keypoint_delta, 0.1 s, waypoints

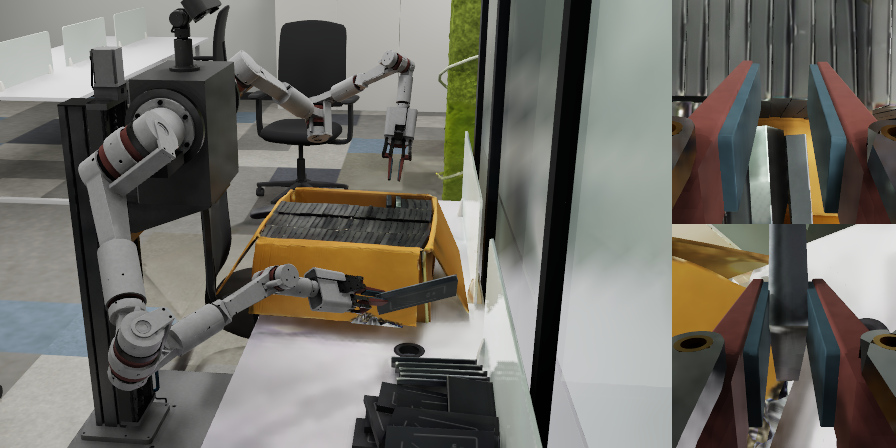R 94 744 1563, 74 37 56, 23 65 -73, 13. L 163 621 2097, -13 87 -47, -99 -6 15, 19. Camera 919, 0 34 94, 100 0 0

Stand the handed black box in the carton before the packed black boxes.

R501484506497496504499486514 L503485486491493491500493487
